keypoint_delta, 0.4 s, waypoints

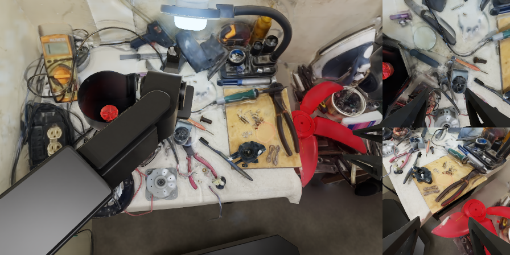R 404 557 186, -66 64 39, 51 0 86, 65. L -10 577 281, 5 96 29, 99 -2 -13, 50. Base. Camera 716, 6 93 37, 100 -7 0

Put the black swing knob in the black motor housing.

R500500500498500496502500504 L578560499519495502516492532 B500500500
